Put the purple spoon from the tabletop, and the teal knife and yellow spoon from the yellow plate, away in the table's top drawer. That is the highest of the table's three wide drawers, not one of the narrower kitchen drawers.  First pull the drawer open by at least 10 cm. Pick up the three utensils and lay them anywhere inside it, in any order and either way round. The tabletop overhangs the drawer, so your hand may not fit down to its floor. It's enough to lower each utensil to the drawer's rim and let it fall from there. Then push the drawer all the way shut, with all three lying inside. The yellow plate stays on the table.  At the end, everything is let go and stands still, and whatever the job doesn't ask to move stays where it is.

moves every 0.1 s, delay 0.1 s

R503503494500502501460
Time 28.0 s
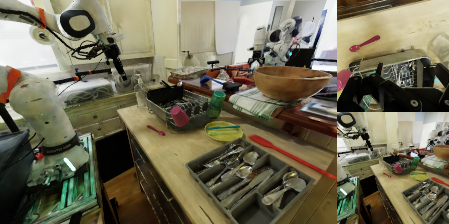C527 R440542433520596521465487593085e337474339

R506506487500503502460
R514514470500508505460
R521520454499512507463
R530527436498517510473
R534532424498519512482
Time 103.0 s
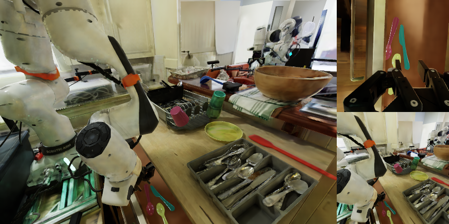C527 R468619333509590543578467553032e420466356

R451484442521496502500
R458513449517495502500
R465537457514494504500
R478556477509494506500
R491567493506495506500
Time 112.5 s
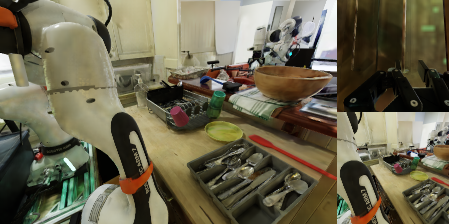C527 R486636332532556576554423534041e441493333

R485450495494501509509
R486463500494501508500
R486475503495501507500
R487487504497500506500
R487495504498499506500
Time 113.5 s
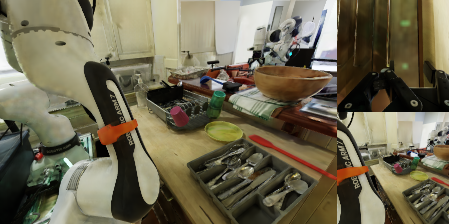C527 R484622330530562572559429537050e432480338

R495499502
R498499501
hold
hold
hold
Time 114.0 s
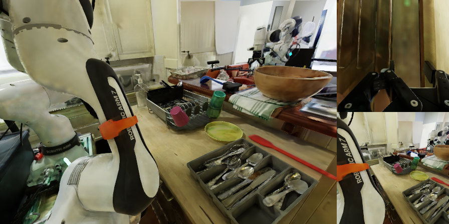C527 R482622330528564572561430538050e432479340

hold
hold
hold
hold
hold
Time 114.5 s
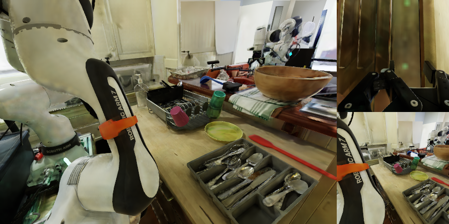C527 R482622330528564572561430538050e432479340

hold
hold
hold
hold
hold
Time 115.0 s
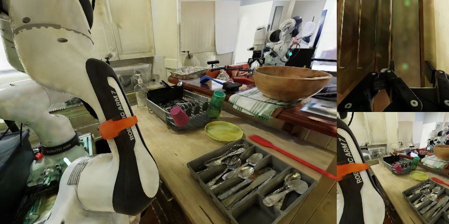C527 R482622330528564572561430538050e432479340

done
